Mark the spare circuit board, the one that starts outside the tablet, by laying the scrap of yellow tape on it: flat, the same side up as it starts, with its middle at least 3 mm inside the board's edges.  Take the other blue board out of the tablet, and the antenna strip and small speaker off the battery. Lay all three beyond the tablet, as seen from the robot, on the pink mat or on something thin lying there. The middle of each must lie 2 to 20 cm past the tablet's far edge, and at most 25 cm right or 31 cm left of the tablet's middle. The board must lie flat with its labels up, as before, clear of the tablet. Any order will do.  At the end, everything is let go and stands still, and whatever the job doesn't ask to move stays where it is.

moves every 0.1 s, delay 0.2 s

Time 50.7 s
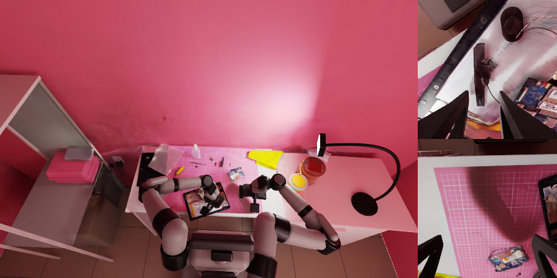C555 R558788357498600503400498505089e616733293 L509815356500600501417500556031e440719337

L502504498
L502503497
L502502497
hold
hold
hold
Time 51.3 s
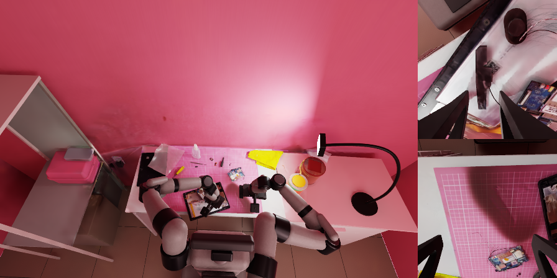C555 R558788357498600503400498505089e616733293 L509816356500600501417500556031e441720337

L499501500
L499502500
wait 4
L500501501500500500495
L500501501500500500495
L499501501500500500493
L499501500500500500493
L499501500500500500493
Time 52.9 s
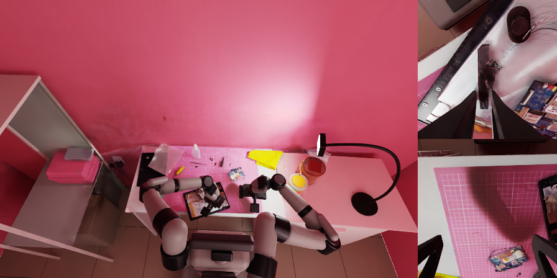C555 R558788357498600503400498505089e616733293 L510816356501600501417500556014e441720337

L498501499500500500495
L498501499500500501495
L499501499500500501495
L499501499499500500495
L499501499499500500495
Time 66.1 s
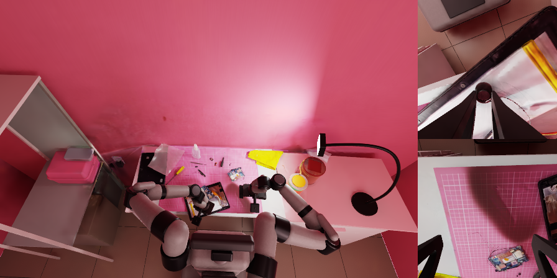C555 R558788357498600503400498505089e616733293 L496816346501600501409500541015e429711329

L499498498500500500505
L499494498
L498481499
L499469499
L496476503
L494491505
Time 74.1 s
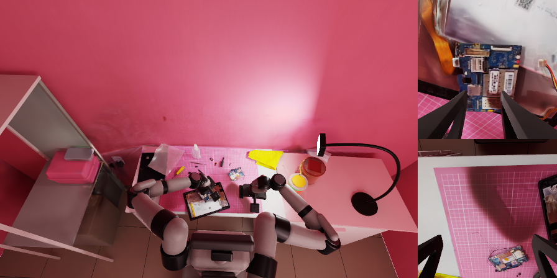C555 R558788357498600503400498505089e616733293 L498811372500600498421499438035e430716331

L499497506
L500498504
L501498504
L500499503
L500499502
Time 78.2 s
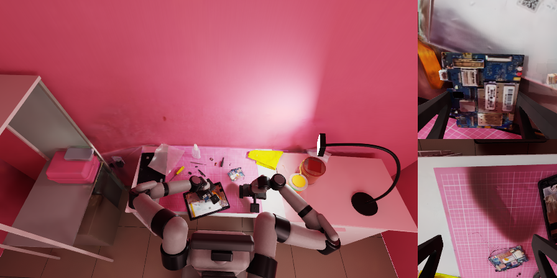C555 R558788357498600503400498505089e616733293 L497817372500600500421500438065e431719331

L500500499500500500495
L500496500500500500495
L499492501500500500505
L500475500
L501459500
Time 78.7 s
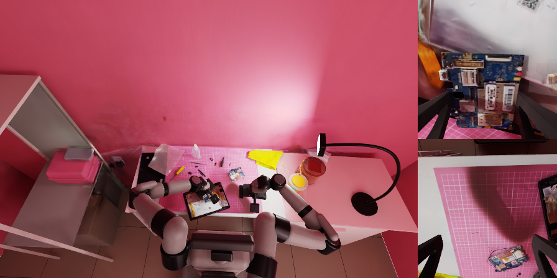C555 R558788357498600503400498505089e616733293 L497817372500600500421500438065e431718331

L497469504
L495489505
L497500499
L497502498
L497502498
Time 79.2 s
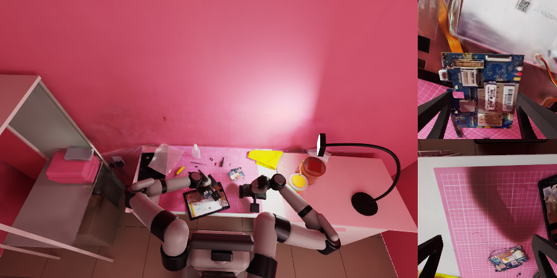C555 R558788357498600503400498505089e616733293 L499805373502600502420502440065e429712330

L497502498
L498501498
L499501499
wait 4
L501501507501498500500e503503503
L505504526503491501500e511510510
L510507549505481501500e522519519
L521505563507475500500e534526525
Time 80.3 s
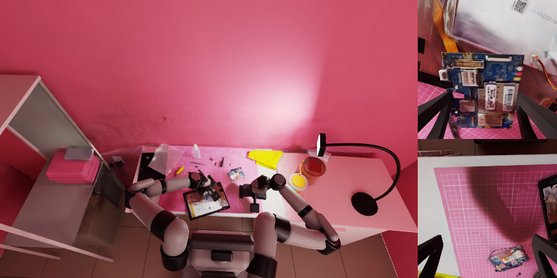C555 R558788357498600503400498505089e616733293 L497806374500600501423501437065e431713331

L528506561505470498500e542530526
L529509551501467497500e547531524
L529512536498467496500e549529519
L529513520495470496500e545524514
L526512507494476496500e537517509
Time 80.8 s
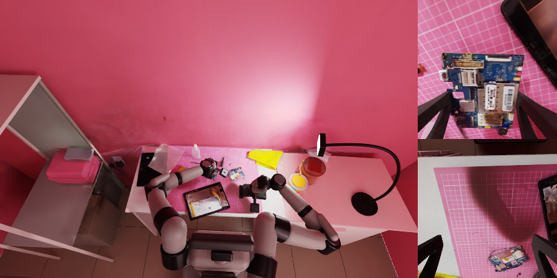C555 R558788357498600503400498505089e616733293 L504810404497600508467506406065e447725340

L520507501496486497500e524510505
L511502500498495498500e510504502
L504499501
L501499502
hold
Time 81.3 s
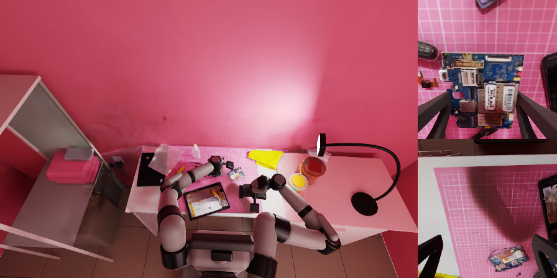C555 R558788357498600503400498505089e616733293 L511814407500600500495500400065e460732343

L501499501
L502499501
L502499501
L502499501
hold
hold
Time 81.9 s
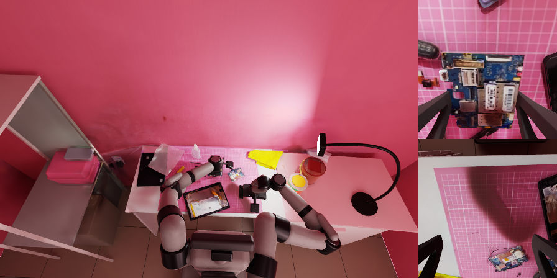C555 R558788357498600503400498505089e616733293 L512814407500600500496500400065e461732343

hold
L500504500
L500507500
L500508500
L501506500
L502504502
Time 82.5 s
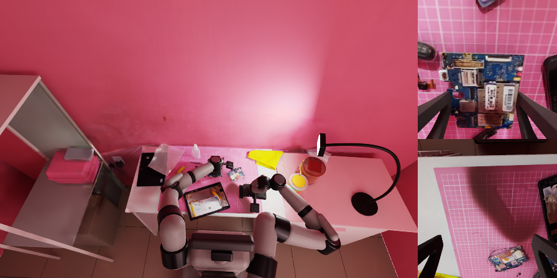C555 R558788357498600503400498505089e616733293 L511815406500600499497499400065e461732343

L501504502
L501505502
L501505502
L501503502
L501501502
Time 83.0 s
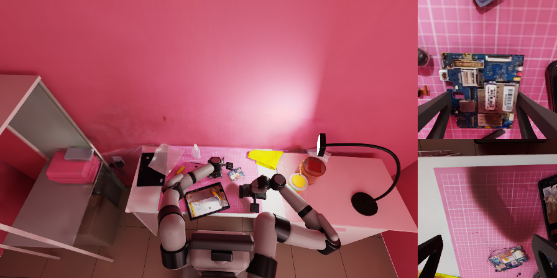C555 R558788357498600503400498505089e616733293 L511818406500600498497498400065e462734343

hold
hold
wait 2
L500500500501500500515
L500500500501500500515
L499497500500500500510
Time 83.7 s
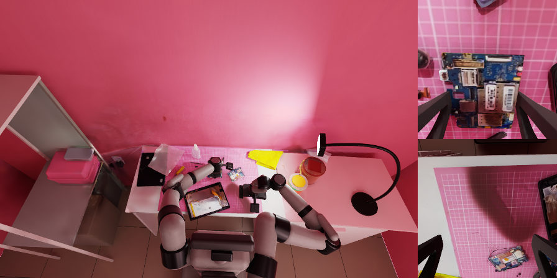C555 R558788357498600503400498505089e616733293 L512818407500600499497499400067e462734343

L499495499
L499481500
L501468500
L498460503
L495461503
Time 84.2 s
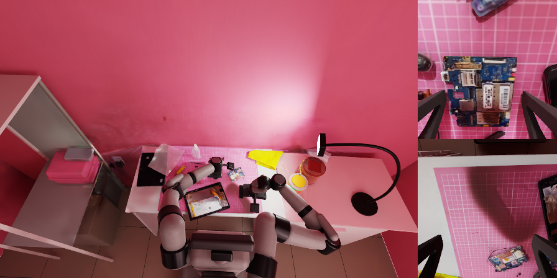C555 R558788357498600503400498505089e616733293 L513815406501600499496500400078e461733343

L495463500
L496463500
L496476501
L496490500
L497499498
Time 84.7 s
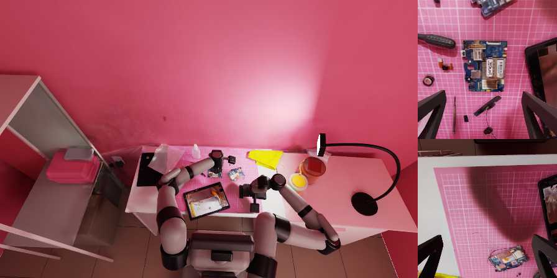C555 R558788357498600503400498505089e616733293 L513797407501600501496501400078e458724344

L497500497
L497500497
L498500497
L498499498
hold
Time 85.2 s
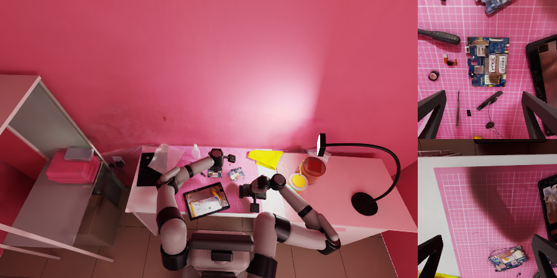C555 R558788357498600503400498505089e616733293 L513796407501600501496501400078e457722345

hold
hold
hold
hold
hold
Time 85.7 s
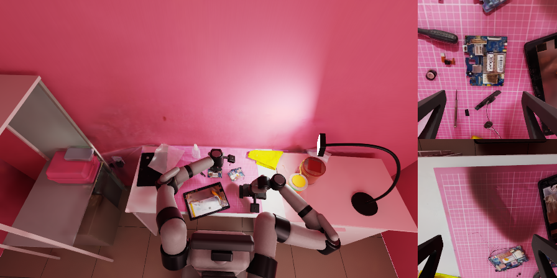C555 R558788357498600503400498505089e616733293 L512796407501600500496500400078e457722344

hold
hold
hold
hold
hold
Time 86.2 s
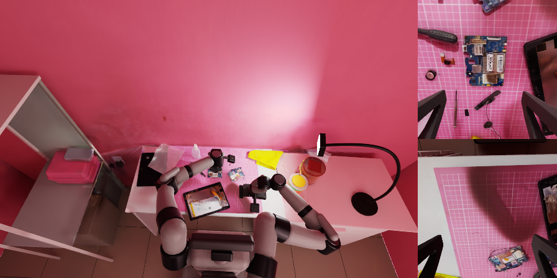C555 R558788357498600503400498505089e616733293 L512796407501600500496500400078e457722344

hold
hold
hold
hold
hold
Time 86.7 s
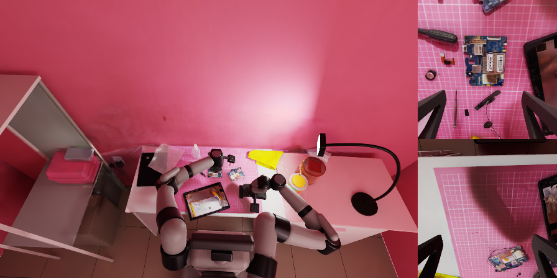C555 R558788357498600503400498505089e616733293 L512796407501600500496500400078e457722344

done
